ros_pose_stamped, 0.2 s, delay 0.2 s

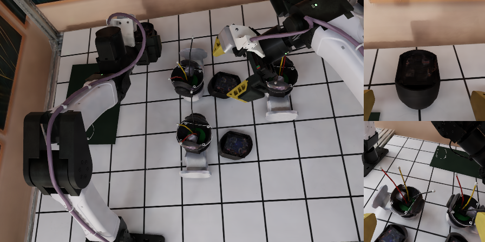R 346 47 253, -26 85 -45, 95 32 7, 92. L 535 309 113, 86 1 -52, 2 -100 1, 87. Camera -10 -20 877, 36 22 -91, 8 -98 -20
right_pose: {position: {x: 0.3465, y: 0.0474, z: 0.2532}, orientation: {x: -0.483, y: -0.702, z: -0.328, w: 0.409}}
right_gripper: {position: 0.0923}
left_pose: {position: {x: 0.5355, y: 0.3094, z: 0.1132}, orientation: {x: -0.870, y: -0.010, z: -0.492, w: 0.001}}
left_gripper: {position: 0.0874}

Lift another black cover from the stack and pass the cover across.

right_pose: {position: {x: 0.3330, y: 0.0473, z: 0.2571}, orientation: {x: -0.483, y: -0.690, z: -0.310, w: 0.441}}
right_gripper: {position: 0.0930}
left_pose: {position: {x: 0.5325, y: 0.3145, z: 0.1106}, orientation: {x: -0.867, y: -0.012, z: -0.498, w: 0.007}}
left_gripper: {position: 0.0883}
